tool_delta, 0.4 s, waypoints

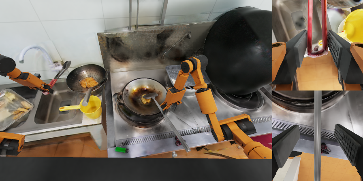R 215 664 377, 0 100 -5, 92 1 40, 56. L -481 598 454, 4 95 31, 99 0 -11, 30. Base. Camera 858, 3 79 62, 100 -4 0

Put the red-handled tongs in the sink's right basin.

R500500500500500500501 L465404541503503490470
